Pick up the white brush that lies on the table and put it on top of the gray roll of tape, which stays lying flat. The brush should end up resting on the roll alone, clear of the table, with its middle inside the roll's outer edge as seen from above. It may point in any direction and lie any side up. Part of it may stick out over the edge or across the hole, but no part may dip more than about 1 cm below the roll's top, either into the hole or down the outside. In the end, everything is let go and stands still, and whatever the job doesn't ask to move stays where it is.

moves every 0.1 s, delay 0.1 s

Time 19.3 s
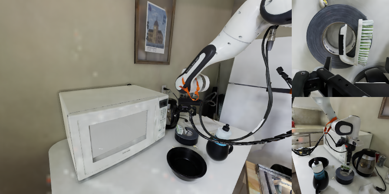C517 R566594426502600500401502511089e598460336

R501496490
R501502490
R500502492
R500500494
R499498497
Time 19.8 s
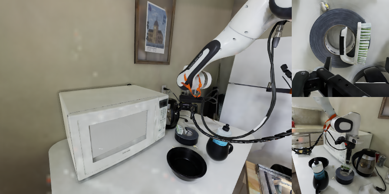C517 R567592424502600499401502511089e601458334

R499497499
R499497501
R499498502
R499499502
hold
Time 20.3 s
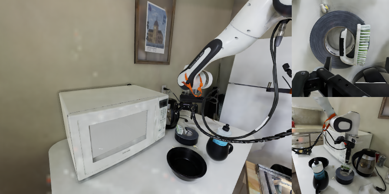C517 R567591423501600499401501511089e602457333

hold
hold
hold
hold
hold
